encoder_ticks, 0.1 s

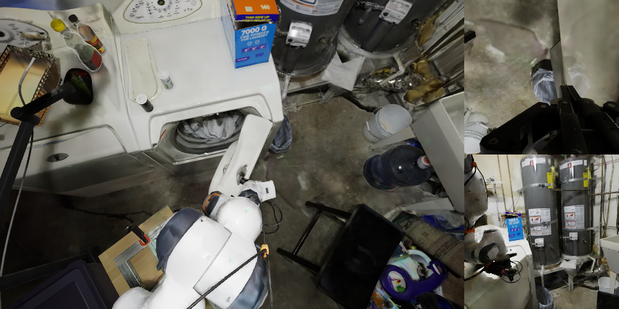R joints 17 36 -1 -145 -7 197 6, 469 153 -109, 27 10 -96, -31 95 1, 0. Camera 316 115 973, 14 19 -97, 80 -60 0
2242,2456,2036,403,1970,4288,2115,0

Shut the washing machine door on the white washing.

2382,2436,2015,348,2001,4349,2104,0
